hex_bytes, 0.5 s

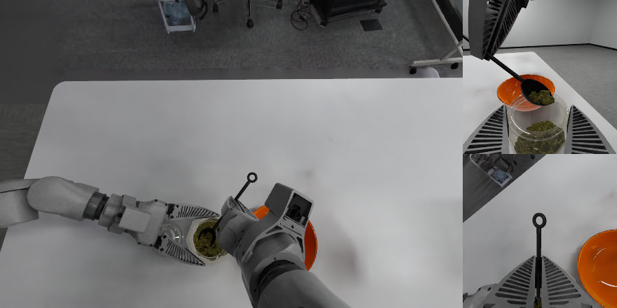R 3 481 61, -21 86 46, 82 41 -39, 7. L -58 573 -10, 89 37 -25, -27 0 -96, 104. Camera 705, 0 94 34, 100 0 0

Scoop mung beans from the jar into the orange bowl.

89E96A7BD7D77FD8A8FDA8008008008008008002B7
